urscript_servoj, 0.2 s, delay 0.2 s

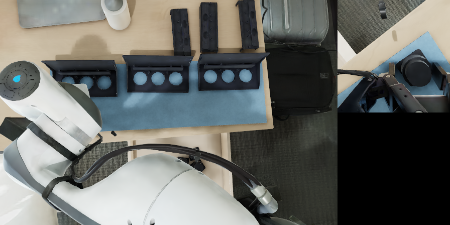R joints 18 71 25 -60 -18 125 85, 616 432 15, -12 12 -99, 72 69 -1, 57. Camera 525 199 793, 6 -6 -100, -24 -97 4
servoj([0.3071, 1.2440, 0.4290, -1.0407, -0.3147, 2.1799, 1.4840])
rq_move(91)

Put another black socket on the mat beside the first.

servoj([0.3071, 1.2345, 0.4310, -1.0468, -0.3122, 2.1808, 1.4934])
